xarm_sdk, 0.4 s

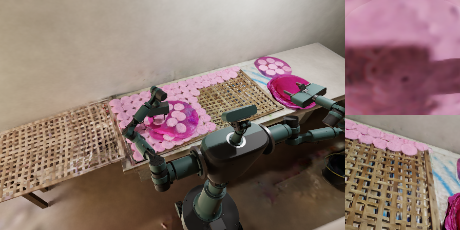R 178 -484 395, 95 1 -31, 11 -94 31, 79. L 472 245 94, 0 -7 -100, -20 -98 7, 66. Camera -396 481 1182, 61 -23 -76, -36 -93 0
right.set_servo_cartesian([177.7, -483.7, 394.9, 135.1, -64.0, 48.5])
right.set_gripper_position(780)
left.set_servo_cartesian([471.7, 244.9, 94.5, 176.1, -0.6, -11.3])
left.set_gripper_position(649)

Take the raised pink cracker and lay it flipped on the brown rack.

right.set_servo_cartesian([177.7, -483.7, 395.0, 135.0, -64.0, 48.6])
right.set_gripper_position(787)
left.set_servo_cartesian([478.7, 123.8, 122.9, 153.6, 6.0, -1.1])
left.set_gripper_position(627)
